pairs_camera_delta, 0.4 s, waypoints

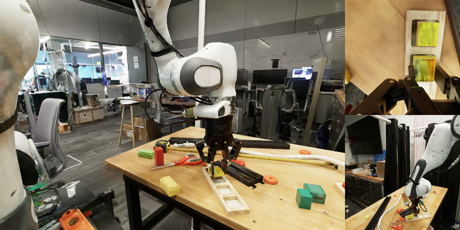R 131 159 547, 3 98 21, 99 -5 12, 28. Camera 315, -3 -98 -20

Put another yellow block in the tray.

position x=+3 y=+11 z=-2 rotation rx=-0.4 ry=+0.1 rz=+0.0 grip=-28
